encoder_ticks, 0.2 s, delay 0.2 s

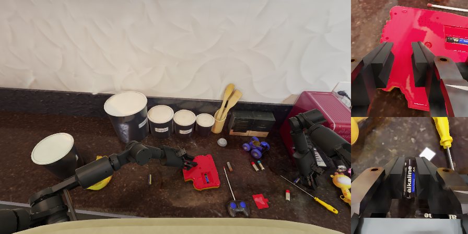R joints -36 66 50 -28 17 95 145, 465 -637 23, -36 -47 -81, -57 80 -20, 13. L joints -118 -102 145 -57 -41 38 33, 574 -86 47, 24 -72 -65, -95 -31 0, 22. Torso joints 278. Base. Camera 115 1 779, 73 0 -68, 0 -100 0
1640,2795,2620,1735,2237,3134,3696,13,704,888,3696,1399,1582,2480,2421,22,278,0,0,2048

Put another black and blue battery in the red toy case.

1659,2812,2626,1777,2220,3126,3693,0,703,886,3701,1400,1592,2486,2413,21,278,0,0,2048
